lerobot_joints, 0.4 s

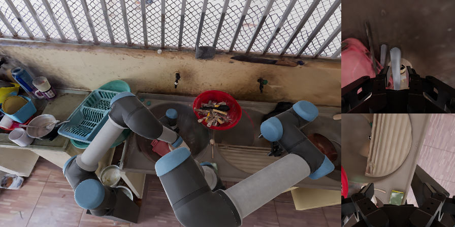R joints -239 -116 116 -88 -90 17, 267 -494 294, -2 3 -100, -97 -23 2, 85. L joints -224 -36 99 -149 -98 -81, 504 -41 -188, -14 -5 -99, 60 -80 -5, 30. Camera -118 -49 1072, 56 2 -83, 8 -100 2
{"right_j1.pos": -239.1, "right_j2.pos": -115.6, "right_j3.pos": 116.2, "right_j4.pos": -88.3, "right_j5.pos": -90.3, "right_j6.pos": 17.4, "right_grip.pos": 100, "left_j1.pos": -223.7, "left_j2.pos": -35.6, "left_j3.pos": 99.0, "left_j4.pos": -149.2, "left_j5.pos": -97.8, "left_j6.pos": -81.0, "left_grip.pos": 35}

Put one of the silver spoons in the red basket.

{"right_j1.pos": -239.1, "right_j2.pos": -115.6, "right_j3.pos": 116.2, "right_j4.pos": -88.3, "right_j5.pos": -90.3, "right_j6.pos": 17.4, "right_grip.pos": 100, "left_j1.pos": -225.5, "left_j2.pos": -34.5, "left_j3.pos": 100.0, "left_j4.pos": -151.9, "left_j5.pos": -92.7, "left_j6.pos": -84.9, "left_grip.pos": 35}
